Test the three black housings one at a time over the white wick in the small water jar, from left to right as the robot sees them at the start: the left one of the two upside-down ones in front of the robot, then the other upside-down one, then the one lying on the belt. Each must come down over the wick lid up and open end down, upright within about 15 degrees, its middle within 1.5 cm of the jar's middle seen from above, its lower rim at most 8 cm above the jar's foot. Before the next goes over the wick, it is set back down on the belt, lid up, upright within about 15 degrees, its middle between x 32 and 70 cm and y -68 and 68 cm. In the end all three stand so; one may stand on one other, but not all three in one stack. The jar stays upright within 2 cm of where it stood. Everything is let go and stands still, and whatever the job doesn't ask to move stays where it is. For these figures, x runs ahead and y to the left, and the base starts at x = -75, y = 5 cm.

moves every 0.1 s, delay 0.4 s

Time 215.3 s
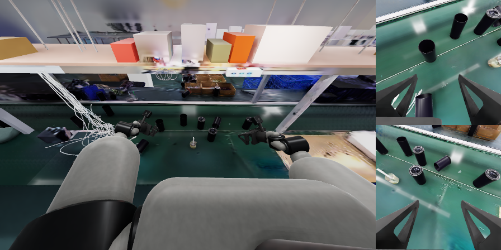C545 R587623356469564570591499541089e598595237 L441633376531571564590500456090e428591259

B519498500
B520498500
B520498500
B520498500
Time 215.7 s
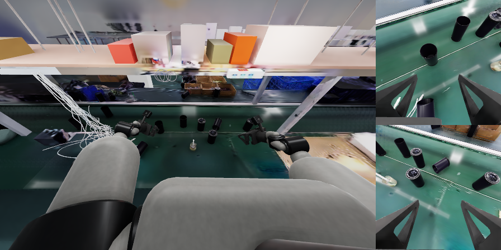C545 R586625357469564570591499541089e598596238 L440634377531571564590500456090e428593260

B519498500
B519498500
B519498500
B519498500
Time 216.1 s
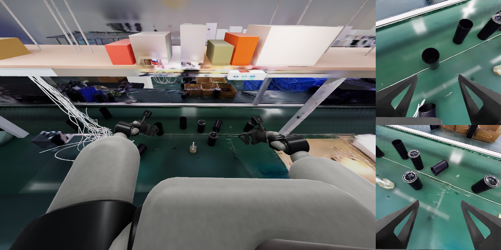C545 R587625356469564570591499541089e598597237 L441635377531571564590500456090e428594260

B520498500
B520498500
B515499500
B509499500
